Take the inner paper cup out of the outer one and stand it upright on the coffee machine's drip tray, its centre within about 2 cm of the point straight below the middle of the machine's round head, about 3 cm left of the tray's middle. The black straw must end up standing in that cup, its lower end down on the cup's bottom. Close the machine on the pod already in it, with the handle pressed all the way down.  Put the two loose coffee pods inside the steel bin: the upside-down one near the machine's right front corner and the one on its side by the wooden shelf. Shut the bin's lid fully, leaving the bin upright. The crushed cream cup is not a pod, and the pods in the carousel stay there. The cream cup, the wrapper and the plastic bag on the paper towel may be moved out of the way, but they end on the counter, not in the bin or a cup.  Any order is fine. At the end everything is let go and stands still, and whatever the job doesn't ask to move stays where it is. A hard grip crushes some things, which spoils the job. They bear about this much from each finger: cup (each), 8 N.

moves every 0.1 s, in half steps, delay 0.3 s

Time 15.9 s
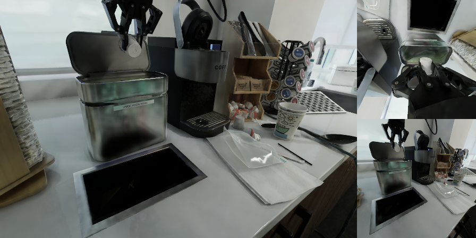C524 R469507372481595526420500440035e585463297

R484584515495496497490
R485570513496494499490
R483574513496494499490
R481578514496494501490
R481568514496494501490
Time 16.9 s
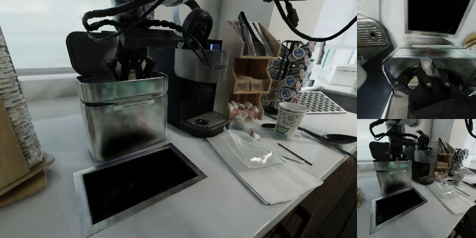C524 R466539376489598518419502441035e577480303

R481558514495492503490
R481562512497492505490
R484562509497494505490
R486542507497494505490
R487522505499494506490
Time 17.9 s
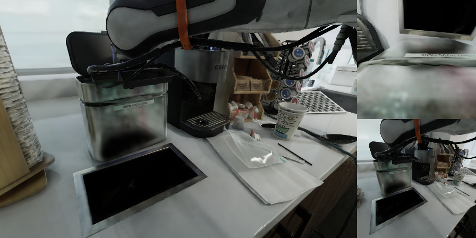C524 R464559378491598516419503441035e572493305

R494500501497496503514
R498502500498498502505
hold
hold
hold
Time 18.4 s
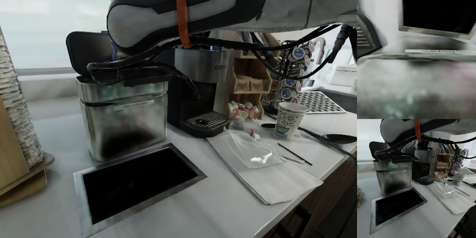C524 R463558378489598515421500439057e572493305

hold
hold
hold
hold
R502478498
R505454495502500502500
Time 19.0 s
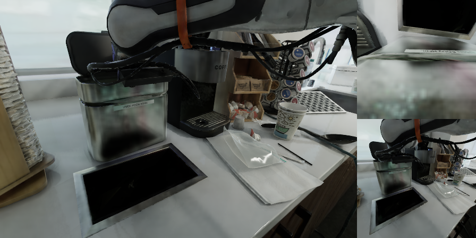C524 R463559378489598515421500439057e572493305

R508410491e516440491
R514374484503500503500e521422486
R521346480506500501500
R530336474506500499500
R540338466508500500500
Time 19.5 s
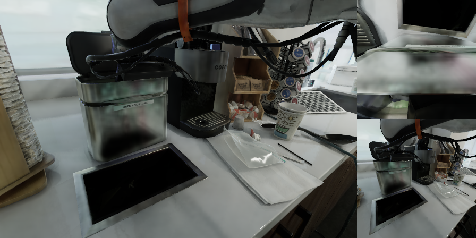C524 R461550379485597517421498439057e573490304

R545346463510500502500
R573368456508500500500
R601388456508500500500
R621434460505500497500
R635476459
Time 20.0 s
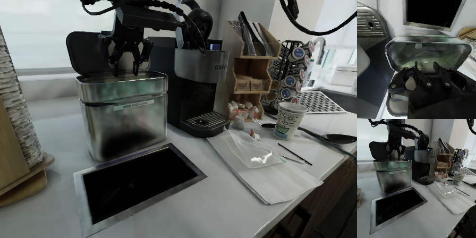C524 R463519377479595523422498438057e579474300

R640506456497498493500
R614520457497498493500
R614522455497496493500
R612520453499496496500
R620516454499494496500
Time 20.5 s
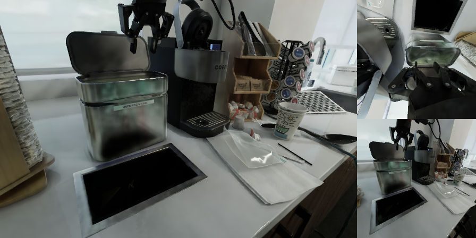C524 R481510375480595524422499438057e595453295

R601512458
R605510457
R608510456
R616514455501496496500
R599512460
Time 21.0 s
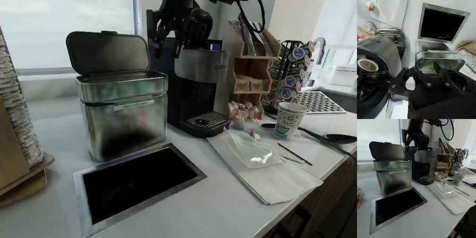C524 R494511373481596522423499436057e605445289

R603512461
R606512463502496498500
R616516464502494498500
R599514468
R602516473
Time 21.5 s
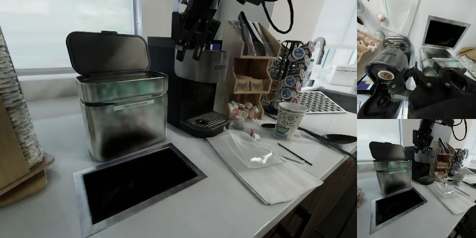C524 R508512370481596520424499435057e614438282

R604518475503496497500
R613522477503494497500
R594520479502494498500
R593522487504494499500
R595526494504494499500
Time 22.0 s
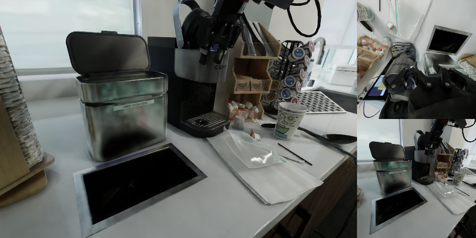C524 R524514370482596519425499433057e621435275

R602532499505494497500
R585528496505494497500
R581530503507494497500
R578534509506492499500
R584538518506492499500
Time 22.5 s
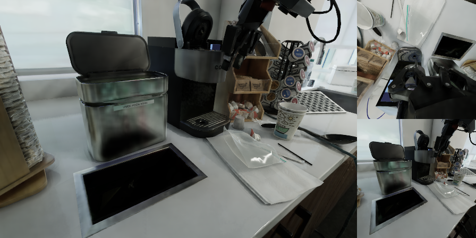C524 R539518373482597519428500431057e626433271

R571532511504494499500
R568536519507494497500
R562538526507492497500
R564544536509490498500
R549540527506492499500
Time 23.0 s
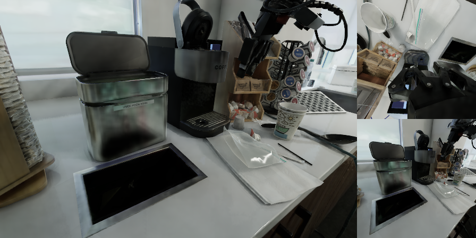C524 R551523380482596521430502429057e628433271

R548544533506492499500
R547548539506492499500
R551552548507490497500
R541544535505492497500
R539550537505492497500
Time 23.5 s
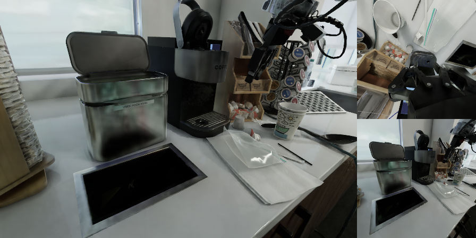C524 R560528388482595523433505426057e628433274

R532554540504492499500
R533558548506492499500
R524574548504492499500
R514580542504494499500
R501580533
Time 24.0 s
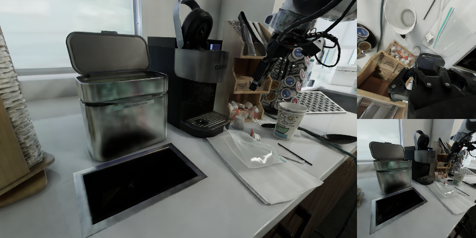C524 R568536398482595525436508423057e627435281

R495560522
R493550515
R492540510
R492534507
R493532505
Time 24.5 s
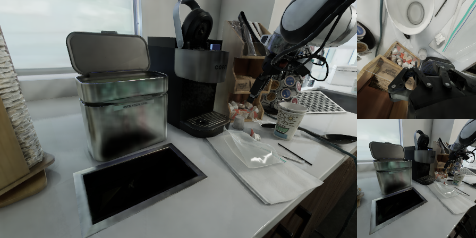C524 R570550405482595526438509422057e623439289

R491528502
R492526500
R492524500
R492522498
R490522498
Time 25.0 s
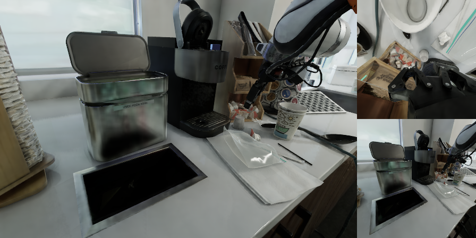C524 R569555406482595526438510422057e621441293

R491518496
R491512494
R491506494
R491504492
R494502491
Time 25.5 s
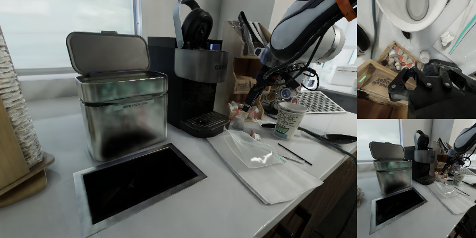C524 R569558407482595526438510422057e620442295

R496502491
R500504492
R504504493
R506504493
R506502493
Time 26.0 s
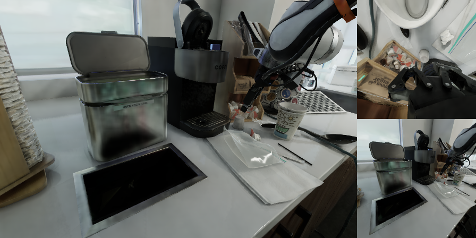C524 R567558407481595527438510422057e620442295

R503500495
R501498496
R500496498
R500494498
R500494498
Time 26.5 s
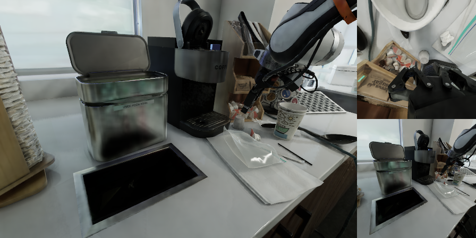C524 R568559407482595527438510422057e620442295

R500496498
R500496498
R500496498
R501498496
hold
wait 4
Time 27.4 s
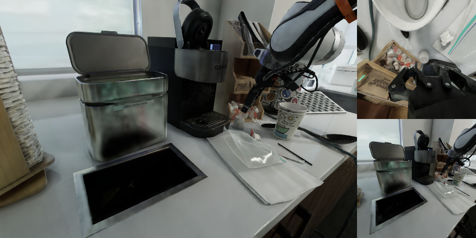C524 R568558407481595527438510422057e620442295

hold
R494522507495504503500
R489546512493508505500
R484562517493508505500
R482574525493508505500
R479574532497506503500
R478568538
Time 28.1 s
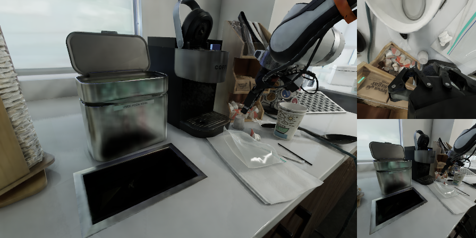C524 R568561405481595525436507423057e620443297

R482550537
R485532532
R488516528
R488508526
R491506525
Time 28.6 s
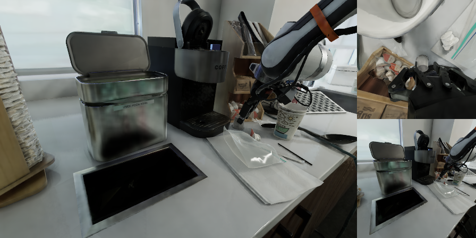C524 R566571406480595523435505424057e617446302

R491508523
R492510519500502500460
R495510515500502500460
R496508509500502500460
R497504503500502500460
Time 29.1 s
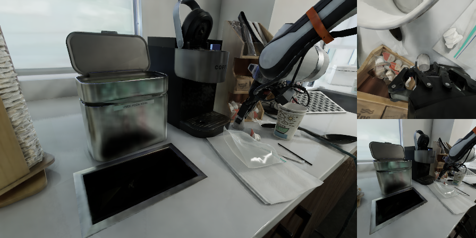C524 R565571409480595524435505424053e617448303

R500500500500502500467
R501500496498502500468
R501500496498502500468
R501500496498500500468
R501500496
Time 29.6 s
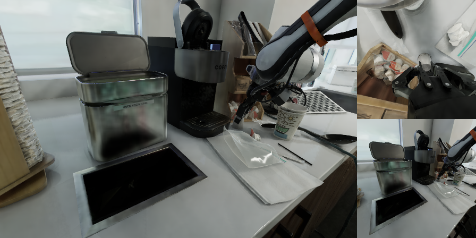C524 R565572410480595524434505425032e616449305

R501500496
R501500496
R501500496
R506482491
R511464488
R519426479
R527392471
R525362452498500502490
R522350433498502502490
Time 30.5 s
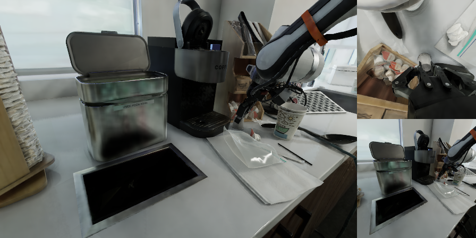C524 R565571410480595523434505425032e617447302

R515350411495502503490
R508354395493504503490
R508398414
R509440437
R513480460
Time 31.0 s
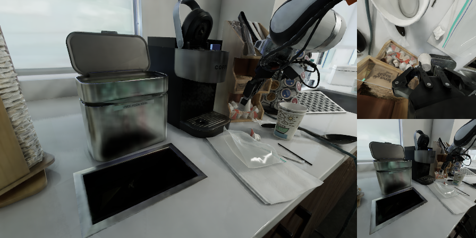C524 R565546403477595521433501425032e622440291

R514502474
R512506480
R509500488
R506492493
R504488499
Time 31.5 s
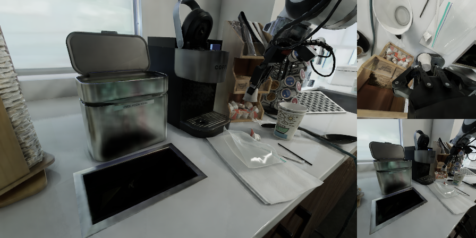C524 R566540396477595519433499426032e626436282

R502490500
R502496502
hold
R499504504
R499504504
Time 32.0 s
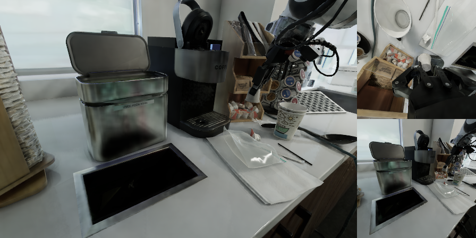C524 R567538395478595520433500426032e627435281

R499502506
R497502505
R497502503
R497502503
R497502503
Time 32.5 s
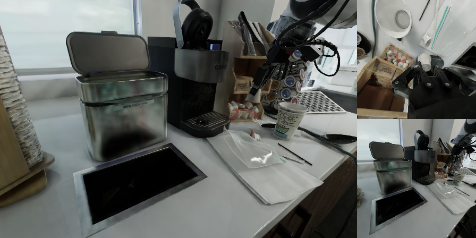C524 R567538395478595520433500426032e627435280

R499502504
R488488487
R478474471
R456448439
R442422410500502500490
R430404389498504500490
R428398378496506499490
R432412396497506497490
R438430419497506497490
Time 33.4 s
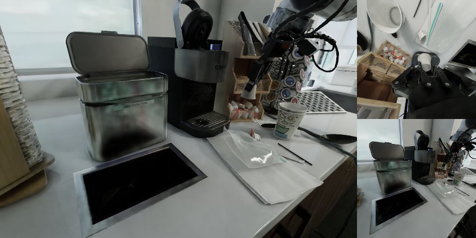C524 R557531388477595522432501427032e627434276

R439448440495506497490
R457466462495504497490
R447468478495504497490
R435468486497506497490
R419466489497506497490
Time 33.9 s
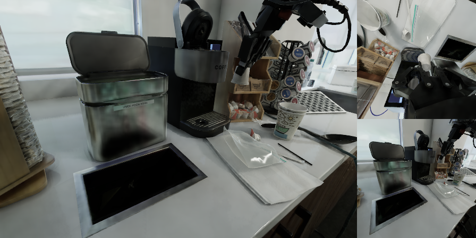C524 R543518373477595523430500429032e629432267

R428474493495504497490
R424480500495504497490
R421482508495506497490
R410480511495506497490
R422484510495506497490
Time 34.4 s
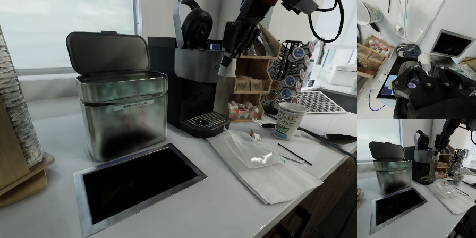C524 R529512370478594525428501431032e626433269

R420484511495506497490
R417486515495506497490
R406484517495506497490
R423486514495504497490
R419486515494506499490
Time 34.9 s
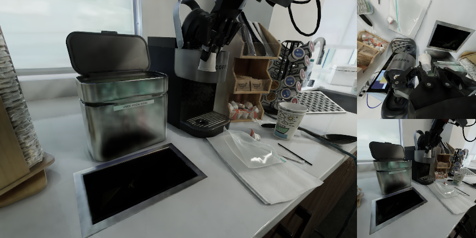C524 R517510371478594526425501434032e620435276

R416486519495506497490
R406484519495506497490
R421488514495506497490
R417490515494504499490
R415492516495504497490
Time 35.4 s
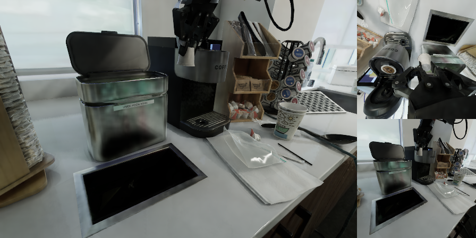C524 R502507373479594527423501436032e612439283

R406492517495504497490
R421494514495504497490
R417500513494504499490
R413506514495504497490
R405508512495502497490
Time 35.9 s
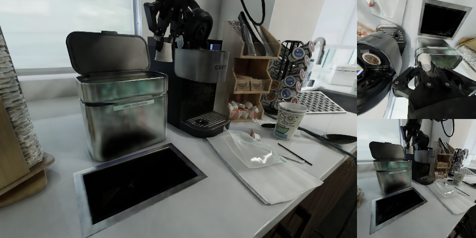C524 R485506374479594527422501438032e600448291

R424508512495502497490
R439536516493502496490
R459560520491502496490
R471568522491502494490
R481580521491502494490
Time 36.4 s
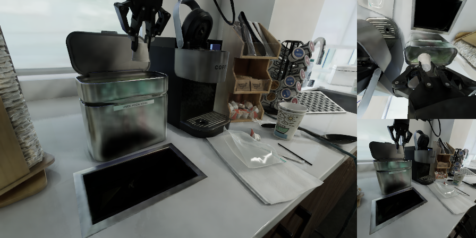C524 R472508374479594527422501438032e589458296

R488584518491502492490
R495578515491502494490
R495578515491502494490
R495582515491500494490
R493572515493500496490
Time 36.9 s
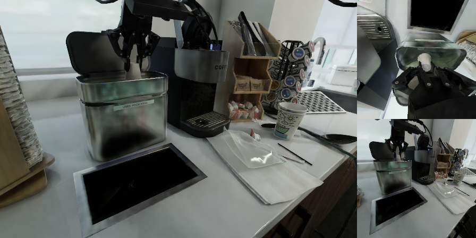C524 R468525376483596523421500438032e582469300

R492578517493500496490
R490582518493500496490
R490570518495500497490
R490576518495500497490
R488580518495498497490
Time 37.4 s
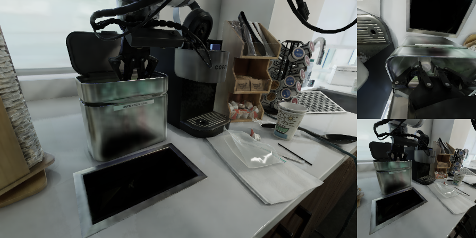C524 R467538377486597519421501439032e579476303

R490566518494498499490
R492566517
R494566517
R495546515
R497526514
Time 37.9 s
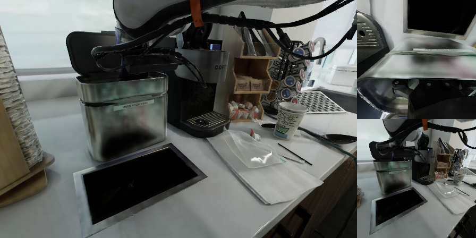C524 R466553378489598516420501440032e576484305

R499508512
R502500509
R502500509498498500524
R502500509498498500524
R503502507498496500524
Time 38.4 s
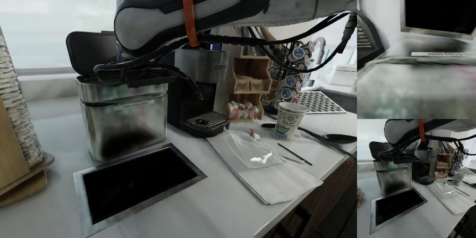C524 R465559379488598516420500440032e575488306

R505502503497496497516
R506502499497498497507
R505500497
R501498496
R499498494
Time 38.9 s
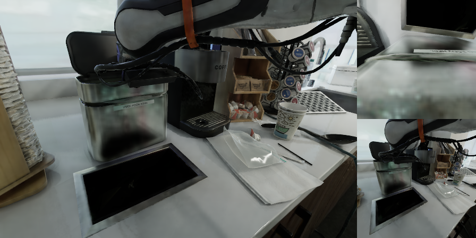C524 R465559381488598516421501439057e575490306

R499500494
R499500494
R499500496
hold
R503478497
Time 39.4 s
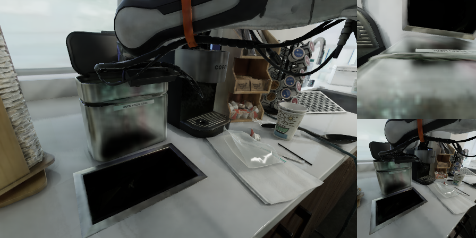C524 R465559380489598515421500439057e574491306

R503454497502500502500
R508410493
R511372488505500503500
R516344483507500506500
R522334476511500506500
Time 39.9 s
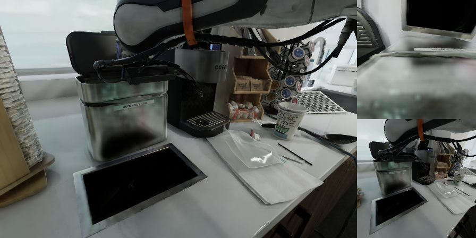C524 R465553381487598516421500439057e575487305

R529338471514500509500
R536348467518500510500
R537354481525502516460
R538358496532504521460
R539364519538506524460
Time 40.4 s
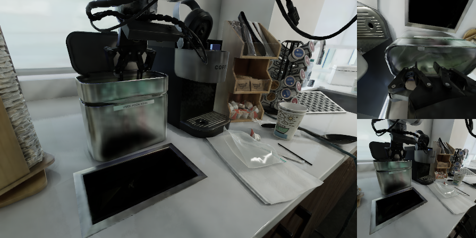C524 R464525379480595523422499437057e580475302

R540370533542506525460
R528390551543506528467
R513406564543506528477
R494452568534506522486
R478490565525504518500
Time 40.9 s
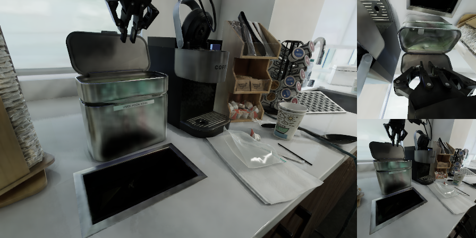C524 R465496384464583542422499437014e589459296

R467512556518502512500
R468516542512502511500
R465512540510502508500
R465506538510502508500
R465502538510502508500
